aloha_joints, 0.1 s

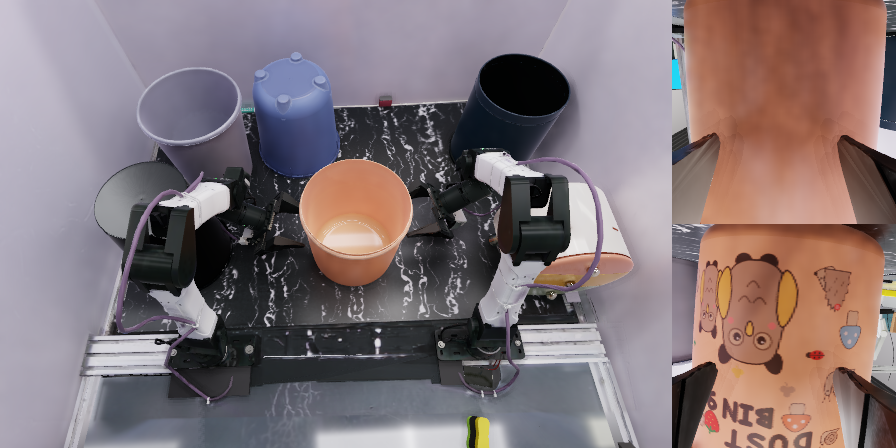R joints 0 110 71 -67 -52 66, 287 -156 117, -16 78 -61, -97 -25 -6, 87. L joints -8 102 57 -46 56 -91, 264 107 114, -12 -83 -55, 99 -14 -1, 87. Camera -160 20 937, 47 0 -88, -2 -100 -1
[-0.145, 1.773, 1.002, -0.809, 0.986, -1.596, 0.99, 0.001, 1.918, 1.231, -1.167, -0.902, 1.154, 1.00]

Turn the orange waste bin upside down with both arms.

[-0.145, 1.773, 1.002, -0.809, 0.986, -1.596, 0.98, 0.007, 1.936, 1.189, -1.176, -0.953, 1.171, 1.00]
